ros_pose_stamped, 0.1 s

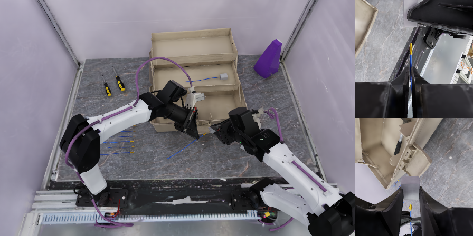R 237 -140 169, 65 25 -72, -59 -42 -69, 24. L 206 -65 174, -13 -79 -60, -56 -44 70, 1. Camera -166 -18 943, 50 3 -86, 2 -100 -2
right_pose: {position: {x: 0.2370, y: -0.1398, z: 0.1689}, orientation: {x: -0.808, y: 0.453, z: -0.241, w: 0.289}}
right_gripper: {position: 0.0236}
left_pose: {position: {x: 0.2058, y: -0.0650, z: 0.1737}, orientation: {x: 0.845, y: -0.293, z: 0.073, w: 0.441}}
left_gripper: {position: 0.0014}

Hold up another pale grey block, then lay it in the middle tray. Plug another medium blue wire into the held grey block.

right_pose: {position: {x: 0.2385, y: -0.1362, z: 0.1673}, orientation: {x: -0.806, y: 0.449, z: -0.245, w: 0.297}}
right_gripper: {position: 0.0000}
left_pose: {position: {x: 0.2108, y: -0.0702, z: 0.1778}, orientation: {x: 0.841, y: -0.291, z: 0.084, w: 0.449}}
left_gripper: {position: 0.0000}
